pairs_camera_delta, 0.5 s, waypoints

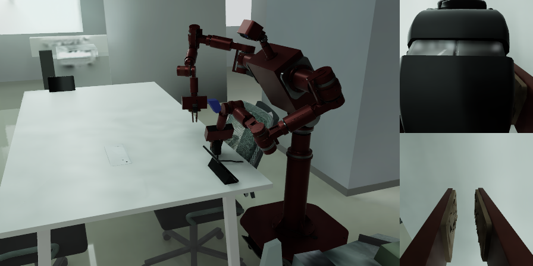R -30 -76 2243, 2 96 27, -99 5 -14, 13. L 87 64 2099, -12 65 75, 96 -10 25, 43. Camera 839, 0 -94 -34

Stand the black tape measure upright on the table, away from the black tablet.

R: grip=-2 | L: position x=-6 y=+1 z=+3 rotation rx=-0.3 ry=-0.4 rz=+0.1 grip=-43
